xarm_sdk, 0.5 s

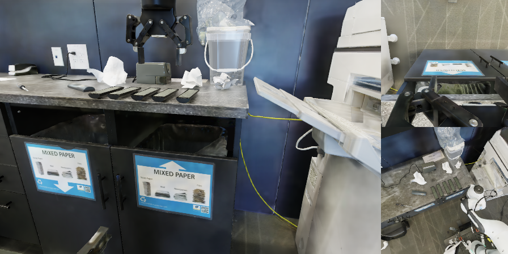R 523 -86 119, -1 3 -100, 1 100 3, 88. Camera 26 -262 149, 92 19 -33, 20 -98 1
arm.set_servo_cartesian([522.8, -85.9, 118.7, 178.4, -0.4, 179.3])
arm.set_gripper_position(848)

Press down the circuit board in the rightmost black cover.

arm.set_servo_cartesian([518.6, -90.8, 124.4, 179.9, -0.4, 178.8])
arm.set_gripper_position(846)
